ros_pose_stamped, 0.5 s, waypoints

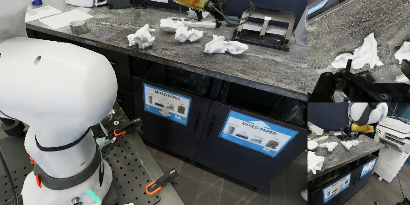R 611 264 155, 43 6 -90, -16 99 -1, 88. Camera 55 -263 436, 35 62 -70, 87 -49 0
pose: {position: {x: 0.6107, y: 0.2642, z: 0.1554}, orientation: {x: -0.080, y: 0.972, z: 0.015, w: 0.221}}
gripper: {position: 0.0876}

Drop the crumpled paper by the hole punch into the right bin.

pose: {position: {x: 0.6166, y: 0.2804, z: 0.1503}, orientation: {x: -0.006, y: 0.972, z: 0.000, w: 0.235}}
gripper: {position: 0.0874}
